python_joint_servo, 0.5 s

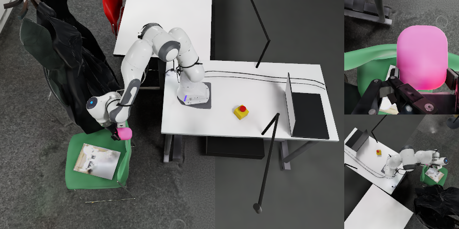R joints 26 20 13 -120 10 130 21, 400 371 143, -23 7 -97, -16 98 11, 71. Camera 47 970 1611, 3 -45 -89, -100 -6 0
arm.servo_j([0.447, 0.348, 0.235, -2.087, 0.172, 2.269, 0.362])
arm.gripper.move(0.071)

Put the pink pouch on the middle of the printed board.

arm.servo_j([0.433, 0.529, 0.175, -1.905, 0.238, 2.288, 0.566])
arm.gripper.move(0.030)
